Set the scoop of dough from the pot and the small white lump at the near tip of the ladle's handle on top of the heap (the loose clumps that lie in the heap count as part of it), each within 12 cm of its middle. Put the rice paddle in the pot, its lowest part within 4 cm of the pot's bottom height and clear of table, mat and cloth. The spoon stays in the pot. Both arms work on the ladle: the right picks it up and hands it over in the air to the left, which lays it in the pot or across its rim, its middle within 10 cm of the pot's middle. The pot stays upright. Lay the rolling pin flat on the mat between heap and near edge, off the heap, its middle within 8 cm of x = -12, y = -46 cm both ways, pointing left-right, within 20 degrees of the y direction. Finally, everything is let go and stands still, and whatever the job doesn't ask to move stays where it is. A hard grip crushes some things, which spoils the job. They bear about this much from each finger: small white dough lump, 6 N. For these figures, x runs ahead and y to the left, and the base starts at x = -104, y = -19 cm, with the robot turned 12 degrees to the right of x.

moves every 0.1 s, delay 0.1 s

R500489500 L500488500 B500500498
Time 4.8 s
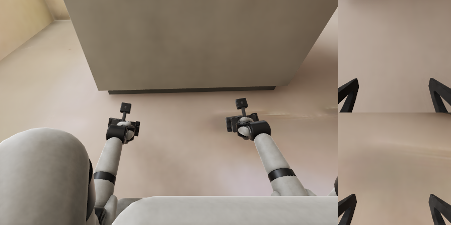C546 R583654382511565575598480503089e575603263 L446659378488567573598519498089e456604262

R500477500 L500474501
R500463501500500500500 L500460502
R502458500 L499455501500499498500
R503455500500501501500 L498452501
R502454500 L497450501
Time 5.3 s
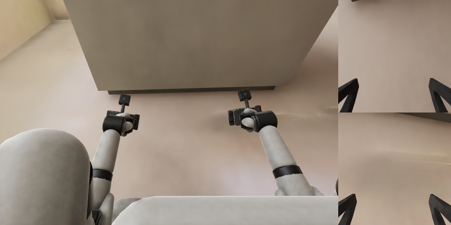C546 R582641381510566575598481503089e577603263 L447645378489569572598518498089e454604261

R502452502 L498448503501500498500
R501451502500500500500 L498448502
R502452502e501493514 L497448502e500494513
R501450502500500501500e501492515 L500448503e501493515
R500451502 L500448503501499498500
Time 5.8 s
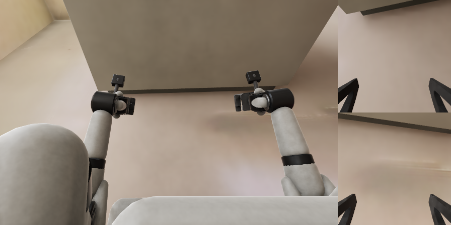C546 R583619381510567574598482503089e579600267 L446622378489569571598518498089e451601265

R498450503 L501447503501499497500
R497450503501500502500 L502447503501500497500
R498450502 L503447503502501497500
R498449502501500502500 L502447502
R497450502 L502447502
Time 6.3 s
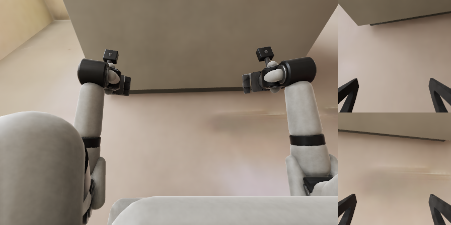C546 R583596381510567573599484502089e581593275 L446598378490569571599515499089e449594274

R498449502 L500446501501499499500
R503449501500501499500 L494447502502500500500e483461510
R507469500 L495461500499499500500
R506464500 L498461501501501499500
R504476499 L501473499498499499500
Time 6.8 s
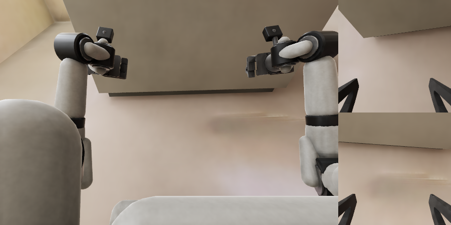C547 R582580386505567574599487504089e588583286 L447580383491567574599514499089e446584283

R501468499499501500500 L500465500500500499500
R502477500 L500473499498498499500
R501468500 L500465500501500499500
R502475500 L501473498499499499500
R501468499499500501500 L501465499500501499500
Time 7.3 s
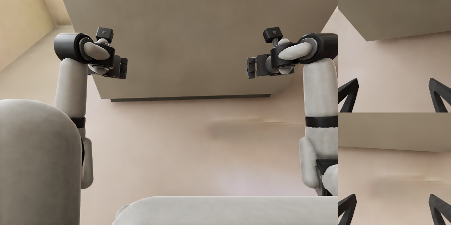C546 R581583384507567574599487502089e584586283 L445583383493567573599513498089e442586284

R501476499 L501474499498499498500
R500468500 L500465500500500499500
R500477500e494474498 L499473499499498499500
R500468500 L499464500501500499500
R498476499 L499471499499499499500
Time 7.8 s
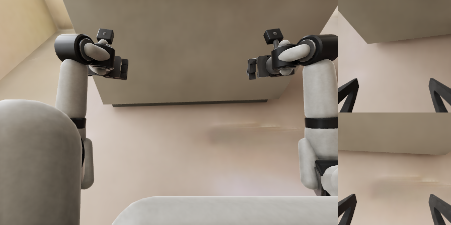C545 R584579385508567573599488501089e585581285 L448579386494568573599512497089e444582286

R497467499500500501500 L499464500500500499500
R500475500 L501473499499499499500
R499466500500501501500 L500464499
R501457499 L499455500502501499500
R501467499 L500464499499499499500
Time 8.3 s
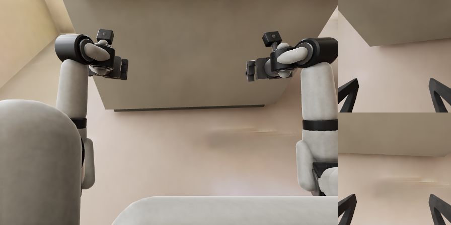C546 R581584384505568573600491502089e583587284 L447583384496568573599510497089e443586285

R502461501 L497462500501500499500
R504477499 L499471498498498499500
R503469500499501500500 L500464500501501499500
R503477500 L501471499498498499500
R501468499 L500463500501500499500
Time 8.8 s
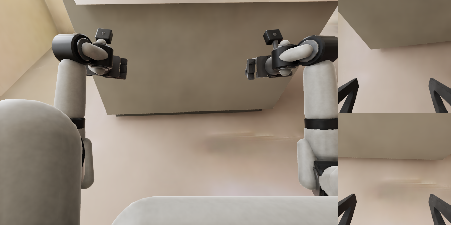C546 R580583385503568573600492503089e584585285 L446582384494568573599510498089e444585284

R501476499 L501471499498498499500
R501468499 L499464500500500499500
R501477499 L500472498498498499500
R501468500499501500500 L500464500500500499500
R502475500e494472500 L499472498498498499500
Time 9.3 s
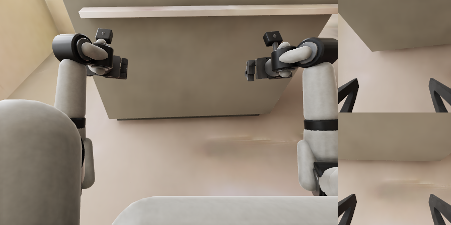C548 R582588381504568573600492502089e585590280 L448586380496568573600509498089e445589281

R501467500 L499464500500500499500
R498475500 L499472498498498499500
R496466499499499502500 L498465500500500499500
R498475499 L499473498498498499500
R500467500 L498465500501500499500
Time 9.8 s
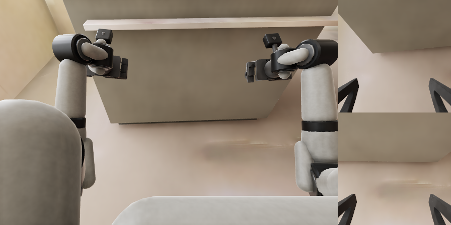C546 R583585384503569572600493503089e585586284 L449582384497569573600508497089e446585285

R502475501 L499472499498498500500
R502468500 L500464500500500499500
R502476499e494473498 L500472499498498499500
R501468499499501500500e494470502 L500465500501500499500
R498477499 L500473498498498499500
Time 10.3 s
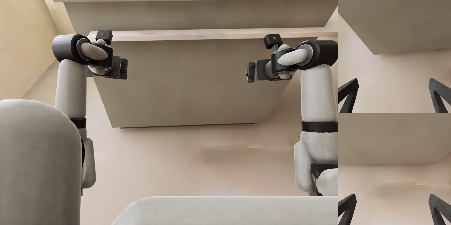C546 R588587386503569572600493502089e589588284 L452583384496569573600507499089e451586285

R498468500 L500464500500500498500
R503476500 L501472499498499498500
R502467499500501500500 L499465499500500499500
R502476499 L500473498498499500500
R502468500 L499464500501500499500
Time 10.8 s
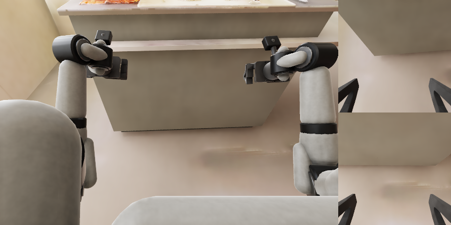C545 R582588386502569572600495503089e584588284 L449584385497569572600506498089e447586286

R501477499e494473499 L499472499499498499500
R500467500499501501500e493469504 L500465500501500499500
R498475499 L501473499499499499500
R498467500 L501464499
R502457500 L500455501502502498500
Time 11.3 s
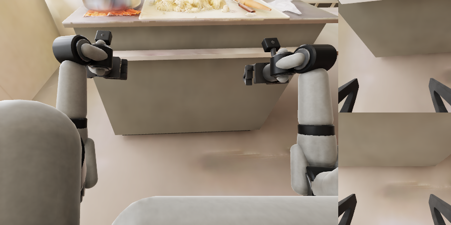C546 R580590384500569572600497503089e581590283 L446585383496569572600506499089e445587284

R502468500 L500464499498499499500
R502462501 L497462500501500499500
R504476499 L499471498498498499500
R503468499499501500500 L500464500500500499500
R503477499 L501472498498498499500
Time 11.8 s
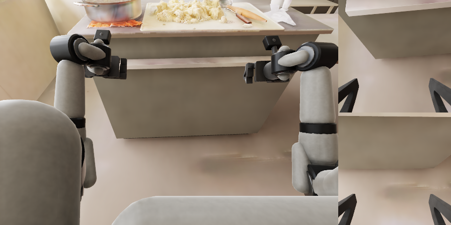C546 R580588385500569572600498503089e582589284 L447584384498569572600504499089e445586285

R502468500 L499465500500500499500
R501477500 L500472498498498499500
R501468499499501500500 L499464500500500499500
R502477499 L499472499498498500500
R501468499499500500500 L499464500501500499500
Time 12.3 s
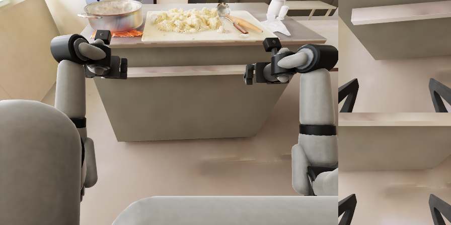C546 R583587384500570572600498501089e583586282 L449581384500569572600503498089e447583285

R501477500 L499472498498498499500
R501468500499501500500e494469503 L500464500500500499500
R502477500e493473499 L502472499498499499500
R498468500499500502500 L500465500500500499500
R498475499 L500473498498498499500
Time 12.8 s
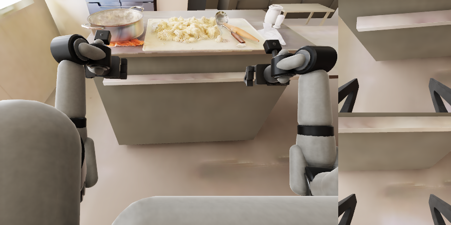C546 R585591382502570571600498499089e582589280 L450584384500569572600503497089e447586285

R498466499 L497465499499501499500
R499475500 L497473498497500499500
R499467500 L494465497497500500500
R501462498497497500500 L483465495495507502500
R503459497495495499500 L472467492492513504500
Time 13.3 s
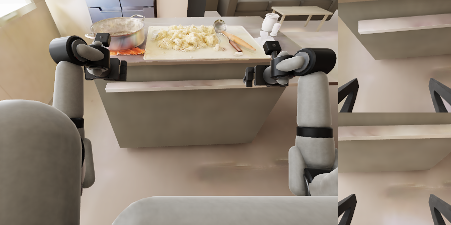C546 R580588382496572570600502503089e583584282 L448582383506573568600500491089e439577283

R516463496493494495500 L460474492492515508500
R516474493490491494500 L464480493492517506500
R517480491489488493500 L462480491492517506500
R518483491489487492500 L459475493494516507500
R518488490488487493500 L462478493493516507500
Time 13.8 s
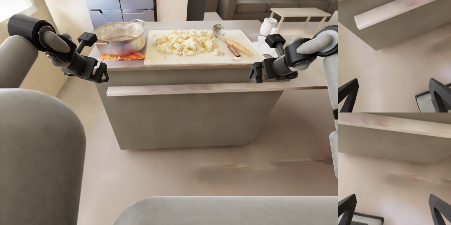C546 R586587380490582556598497522089e601569283 L431585379516584552592505462089e416551276

R518488491489487493500 L464479494493516506500
R521485493490487493500 L466477496494517506500
R524483493490488492500e514417493 L468477496494518505500
R523479494491488492500e502427496 L470479495494518504500
R521476495492487493500 L470481494494518504500
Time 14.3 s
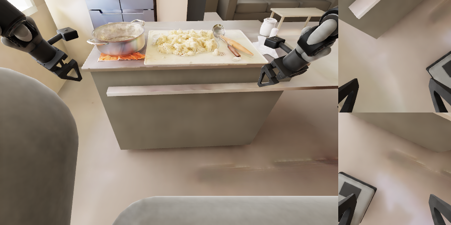C546 R590588374485593534589498545089e612540281 L414580376521591535578506438089e413531273

R513479500497493496500 L483487497496511503500
R511484500497494496500 L487490498496509502500
R509492496494492496500 L490491498495512501500
R510492495493492496500 L485491498496511502500
R502488502498495498500 L494492500498507501500
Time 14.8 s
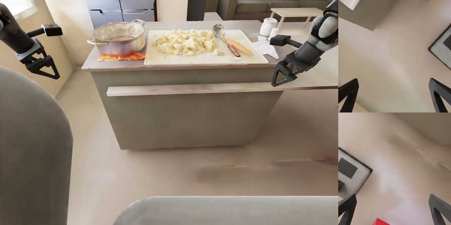C546 R597583370487598518580499560089e610524281 L401575372521596521563503423089e414527275

R501489503499496498500 L499493501499507500500
R502494500497495498500 L497493501498507500500
R503496498496495498500 L493492500498506501500e505491506
R502494500498496498500 L496491502499505501500e506489506
R501494501499497498500 L500490502500506501500
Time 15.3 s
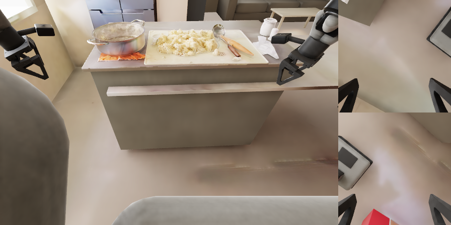C546 R598581370488598514576500565089e608520281 L397574371520597515557501418089e415526277

R502495500498497498500 L501492502499506500500
R502496500498496499500 L498495500498505500500
R502495501498497499500 L499495501499504500500
R501496501 L502493503501503499500
R500497501 L504493504e504493503
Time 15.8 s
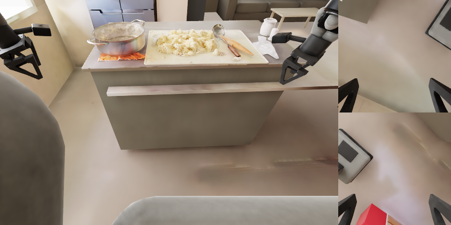C546 R600580369489599509573502568089e607518281 L394573370519597511552499414089e417525278

R498497502 L504496503e504493503
R498497501 L506495504
R499497501 L506494505
R499497501 L506496504
R499498501 L504498503
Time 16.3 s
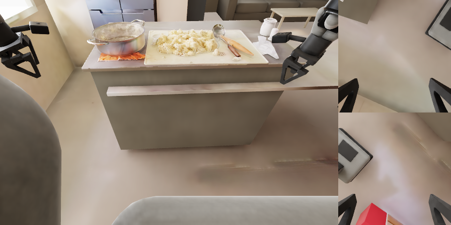C546 R599580369489599509573502569089e606518281 L394572370520597511551499414089e418523279

L502498503
L501497502
L500498500
hold
hold
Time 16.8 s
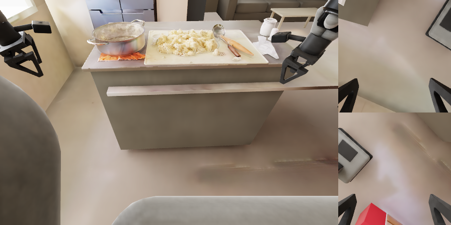C546 R599580370489599509573501569089e606518282 L396572371521597512550500414089e418523280

L499498499
L499499500
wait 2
B505499500
B510498501
B515497501
B518496501
B519495501
B519495501
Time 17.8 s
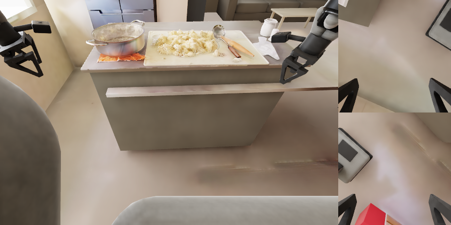C546 R599581370489599509573501569089e606519282 L395574372521597512550500414089e417525280

B519495501
B519495501
B519495501
B519495501
B519496501
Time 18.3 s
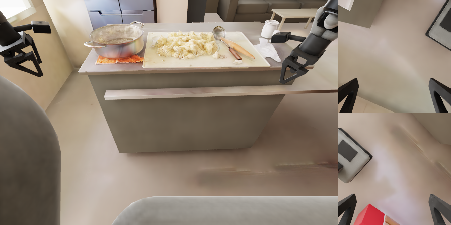C546 R599581371489599509572501570089e607519283 L395574370521597512551500414089e418525278

B519496501
B519496501
B519495501
B519495502
B519495502
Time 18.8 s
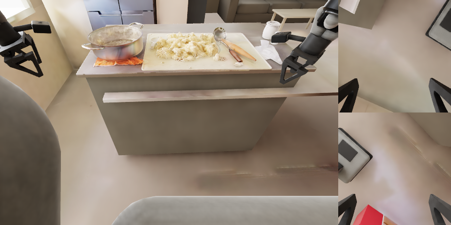C545 R600579371489599509571501570089e609517283 L397571368521597512552500415089e421522276

B519495501
B519495501
B519495501
B519495501
B519495501
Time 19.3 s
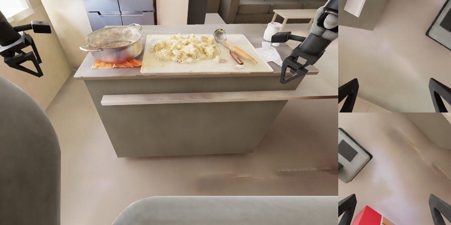C546 R596581369489599509572501570089e604519281 L392573369521597512551500414089e415524277

B518495501
B518495501
B518496501
B519496501
B519496502
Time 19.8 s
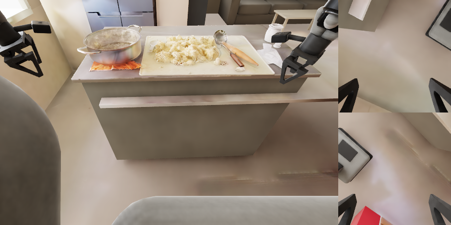C546 R598580370489599509572501569089e606518282 L394572371521597512550500414089e417524279

B519495502
B519495501
B519495501
B519495501
B519495501
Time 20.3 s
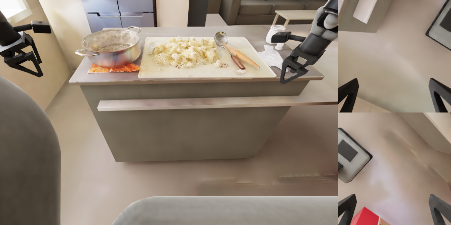C545 R602579371489599509572501569089e610517283 L398572372521597512551500414089e421523281

B519495501
B519495501
B519495502
B519495502
B519495501
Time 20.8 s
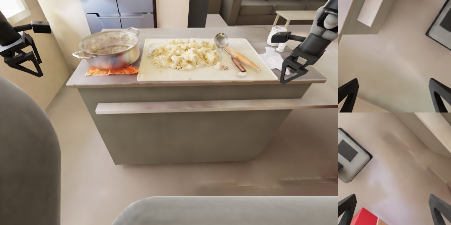C546 R595582373489599509572501570089e603520285 L391574372521597512551500414089e414526281

B519495501
B519496501
B519496501
B519496501
B519495501
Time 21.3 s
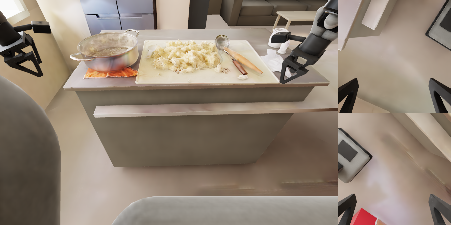C546 R600581371489599509572501569089e608519283 L396573371521597512551500414089e419525279

B519495501
B519495502
B519495502
B519495501
B519495501
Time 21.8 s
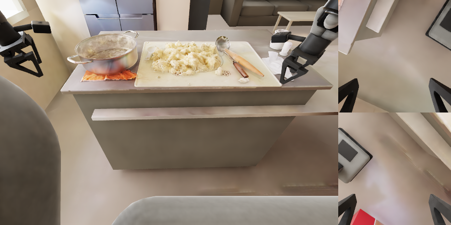C546 R604582368489599509572501569089e612520280 L400574367521597512551500414089e423525276

B518495501
B518495501
B518495501
B519495501
B519496501
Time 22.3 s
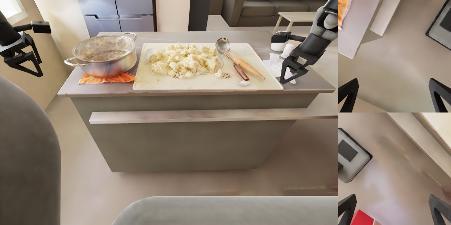C546 R599582370489599509572501569089e606520282 L395574371521597512551500414089e418525279

B519496502
B519496501
B519495501
B519495501
B519495501
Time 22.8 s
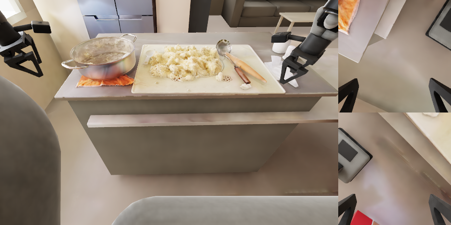C546 R598580371489599509572501570089e606518283 L394572370521597512551500414089e418523279

B519495501
B519495502
B519495502
B519495501
B519495501
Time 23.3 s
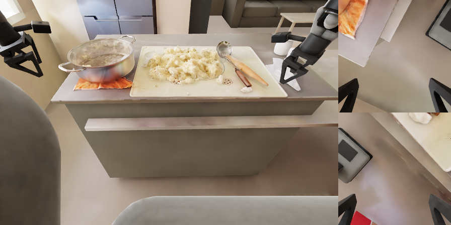C546 R599579369490599509573501569089e606517281 L395572370521597512550500414089e418523278

B519495501
B519495501
B519495501
B519495501
B519496501
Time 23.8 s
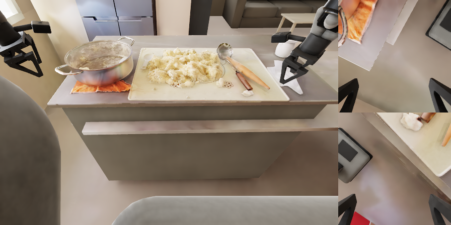C546 R600582368490599509573501569089e607520280 L396574370521597512550500414089e418525278

B519496501
B519496501
B519495501
B519495502
B519495502
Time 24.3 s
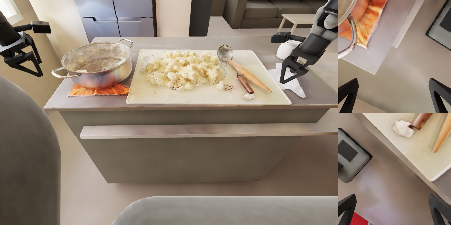C546 R599580370489599509572501569089e607518282 L395573370521597512551500414089e418524278

B519495501
B518495501
B518495501
B518495501
B519495501
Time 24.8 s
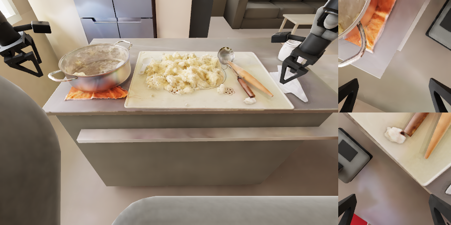C545 R604575373489599509572501570089e612513285 L400568371521597512552500414089e424519280

B519495501
B519495501
B519495502
B519495502
B519496501
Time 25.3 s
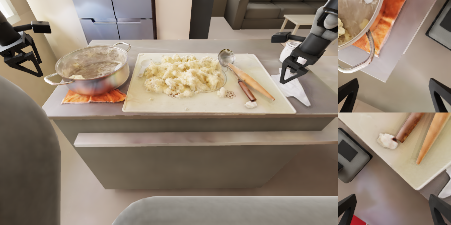C546 R599579370489599509572501569089e606517282 L395572370521597512551500414089e418523279

B519496501
B519496501
B519495501
B519495501
B519495501
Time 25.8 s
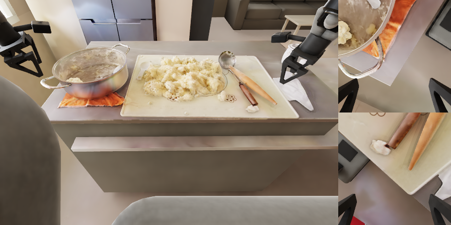C546 R600582372489599509572501569089e608520285 L396574373521597512551500414089e419525281

B519495501
B519495501
B519495502
B519495502
B519495501
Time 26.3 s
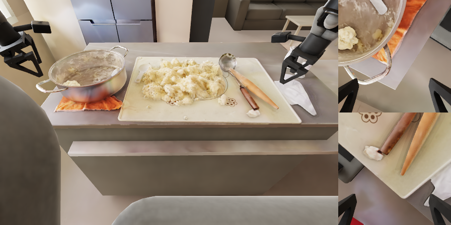C546 R599586371489599509572501569089e607524283 L395578371521597512551500414089e418529280

B519495501
B519495501
B519495501
B519495501
B519495501
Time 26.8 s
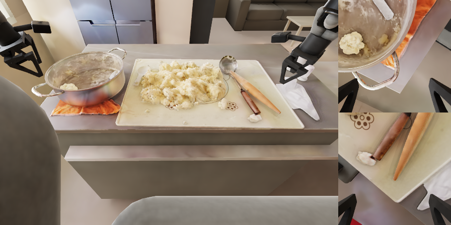C546 R600581369489599509572501569089e607519281 L396573370521597512550500414089e419525278

B519495501
B518496502
B518496502
B518496501
B519495501
